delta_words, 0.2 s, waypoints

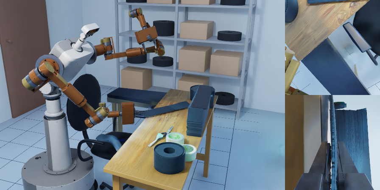R 0 862 2001, 98 0 19, 1 -100 -5, 2. L 60 451 2247, 29 95 -9, -85 21 -48, 84. Camera 875, 0 34 94, 100 0 0

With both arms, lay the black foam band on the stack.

R left 3 up 5 near 12 tipaway 1 ccw 3 close 2 L right 0
